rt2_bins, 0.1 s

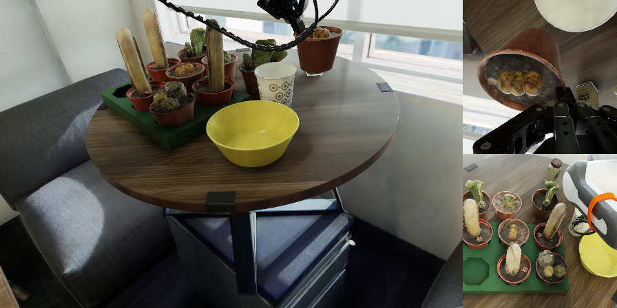R 813 -159 180, 41 -22 -89, 1 97 -23, 4. Camera 229 -578 379, 52 62 -59, 71 -70 -11

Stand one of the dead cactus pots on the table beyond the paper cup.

0 129 120 120 128 128 128 255
